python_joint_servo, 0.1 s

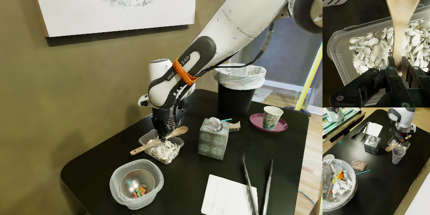R joints 31 48 -17 -94 19 140 -74, 652 180 83, -1 -1 -100, -98 21 0, 16. Camera 213 624 562, 62 -63 -46, -72 -69 -3
arm.servo_j([0.536, 0.838, -0.299, -1.648, 0.324, 2.437, -1.292])
arm.gripper.move(0.016)

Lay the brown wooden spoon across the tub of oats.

arm.servo_j([0.537, 0.843, -0.296, -1.639, 0.338, 2.435, -1.265])
arm.gripper.move(0.000)
